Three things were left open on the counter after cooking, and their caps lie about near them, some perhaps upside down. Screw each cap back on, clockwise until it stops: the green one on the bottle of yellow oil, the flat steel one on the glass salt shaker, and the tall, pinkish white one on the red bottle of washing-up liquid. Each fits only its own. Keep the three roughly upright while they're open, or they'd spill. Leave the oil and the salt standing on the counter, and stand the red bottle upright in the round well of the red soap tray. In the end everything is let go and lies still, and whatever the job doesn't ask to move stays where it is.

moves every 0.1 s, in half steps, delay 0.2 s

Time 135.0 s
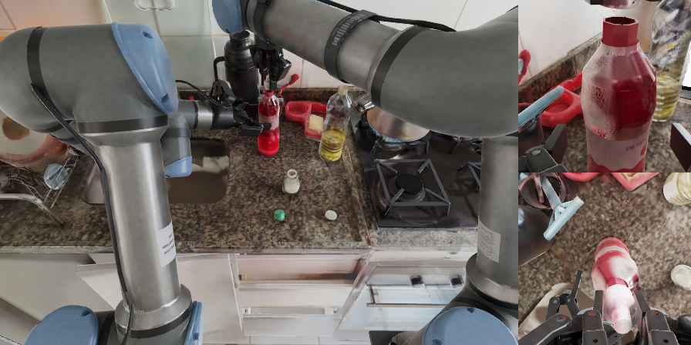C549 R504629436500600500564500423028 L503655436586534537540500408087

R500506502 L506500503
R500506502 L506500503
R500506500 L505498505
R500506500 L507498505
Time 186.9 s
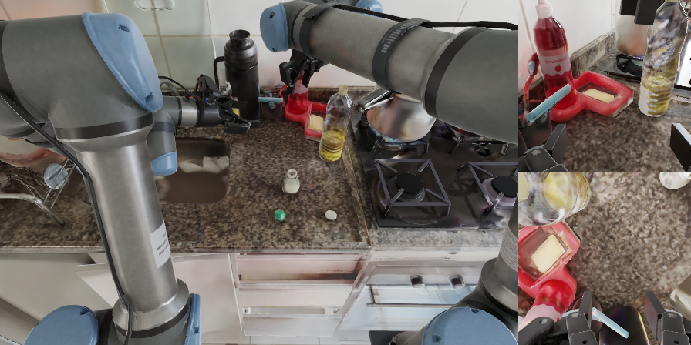C549 R524634434492599511424500435048 L494649432586535538540500408087

R503510482500494500500
R501504496
hold
hold
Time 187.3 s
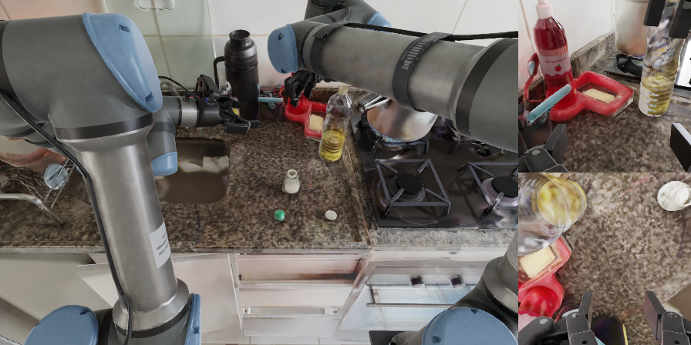C549 R525636429490599512428501431048 L494649432586535538540500408087

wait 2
R492512488500496498500
R471540456499482496500
R443578408497462493500
R429608365494442491500
R431626333494432489500
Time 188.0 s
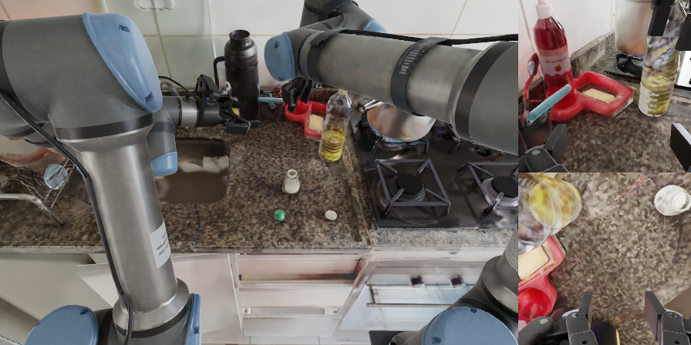C549 R520643422492599510435502424048 L494649432586535538540500408087

R444632313494426487500
R467628309494428489500
R489612327494434489500
R503586360496446491500
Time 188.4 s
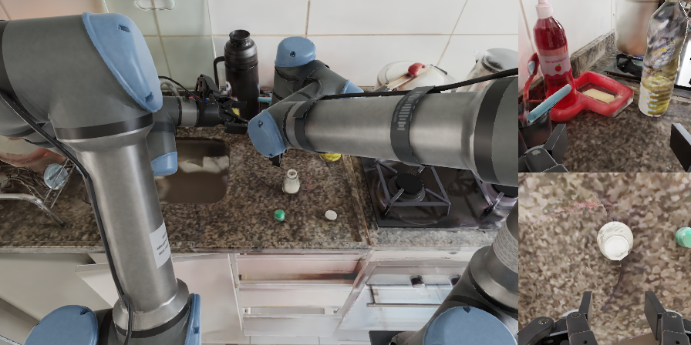C549 R509666390496600503474502403048 L494649432586535538540500408087

R506554412497466493500
R505522460498484498500
R502506490
hold
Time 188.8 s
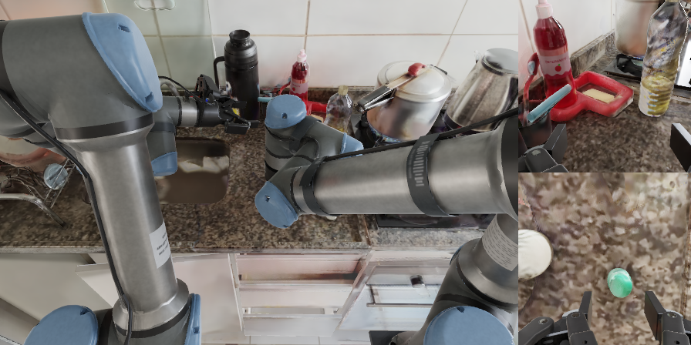C549 R510678371501600500499500400048 L494649432586535538540500408087

hold
hold
R504510499
R506522499
R506532499
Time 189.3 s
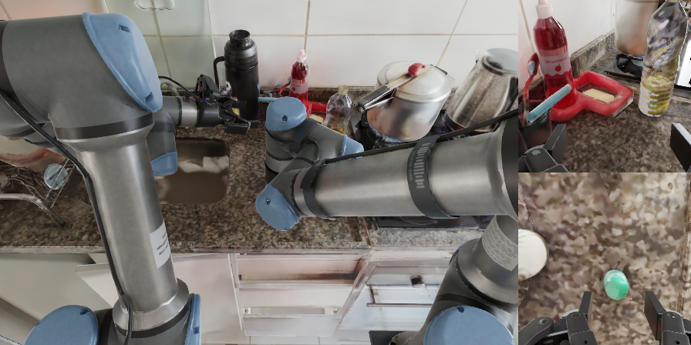C549 R510678371500600500500500400048 L494649432586535538540500408087

R504534501
R502532500
R502530500
R502520500
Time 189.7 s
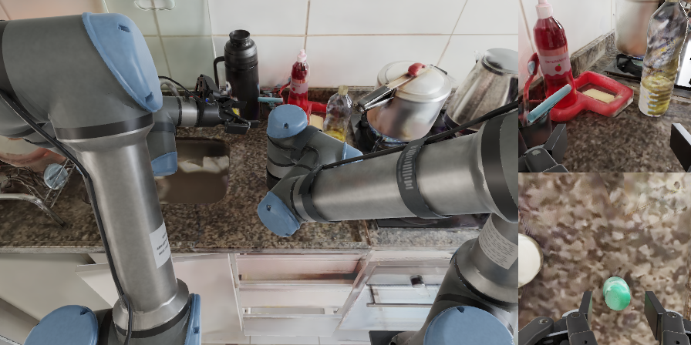C549 R511684371500600500500500400048 L494649432586535538540500408087

R502514500
R502512500
R502510498
R500506500
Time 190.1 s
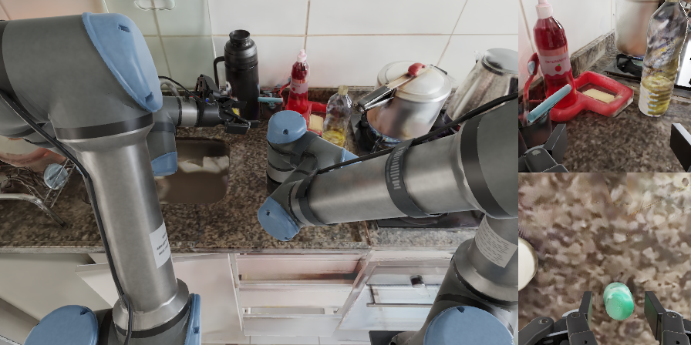C549 R511687371500600500500500400048 L494649432586535538540500408087

R500502500500500500460
R500502500500500500460
R500500500500500500460
R500502500500500500468
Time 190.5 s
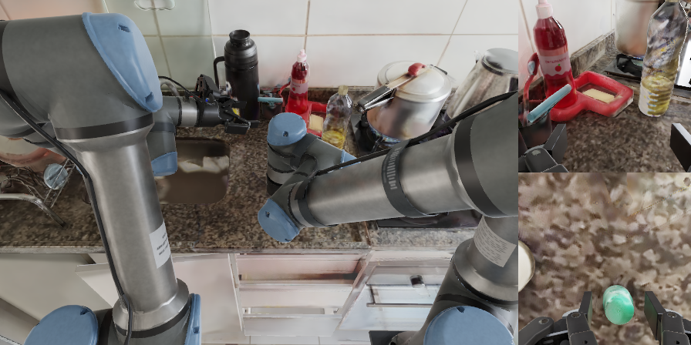C549 R511687371500600500500500400032 L494649432586535538540500408087

R500502500500500500470
R500502500500500500470
R500490500500500500470
R500478500
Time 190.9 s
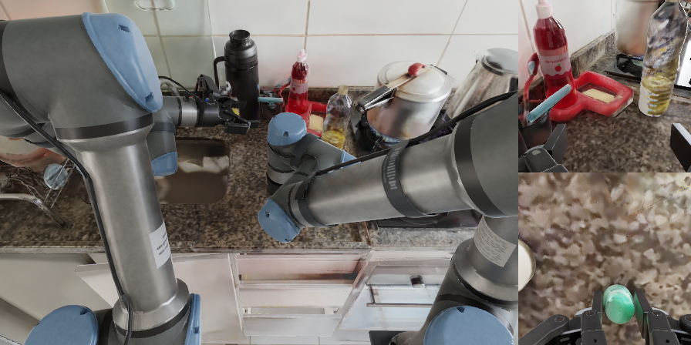C549 R511687371500600500500500400030 L494649432586535538540500408087

R500468500
R500466500
R500466500
R500464502
R498476502
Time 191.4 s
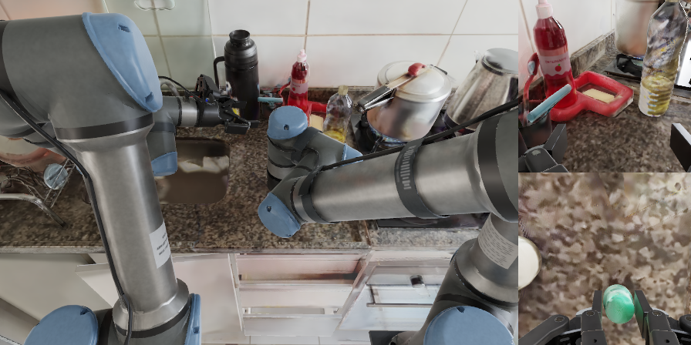C549 R511682371500600500500500400030 L494649432586535538540500408087

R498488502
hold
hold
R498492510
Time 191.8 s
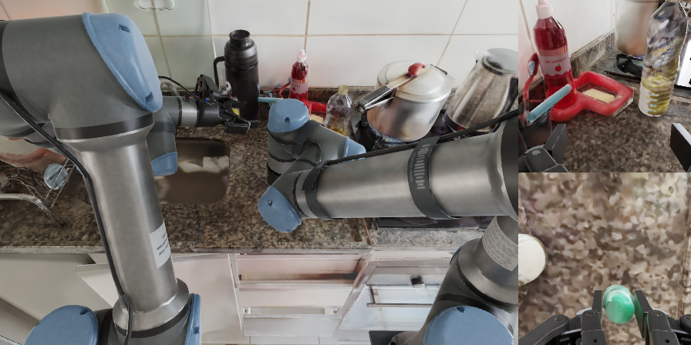C549 R511679371500600500500500400030 L494649432586535538540500408087

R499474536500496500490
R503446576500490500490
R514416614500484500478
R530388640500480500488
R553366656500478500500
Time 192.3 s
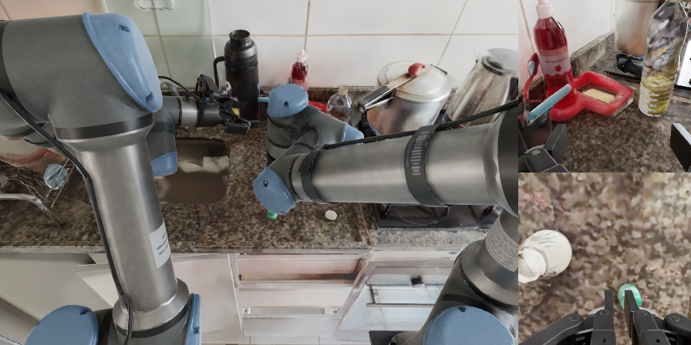C549 R512670382500600500505500400003 L494649432586535538540500408087

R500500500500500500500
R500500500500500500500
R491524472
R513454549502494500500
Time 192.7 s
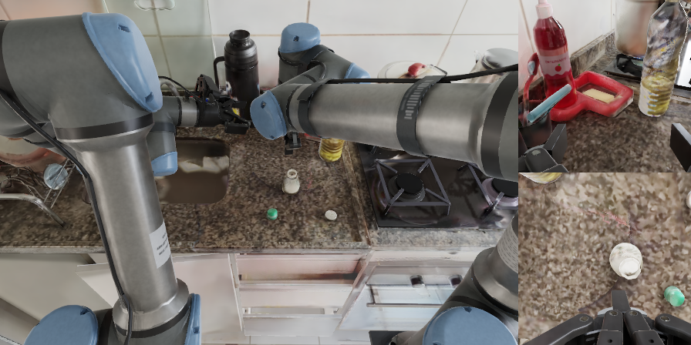C549 R514664390501600499509499400000 L494649432586535538540500408087

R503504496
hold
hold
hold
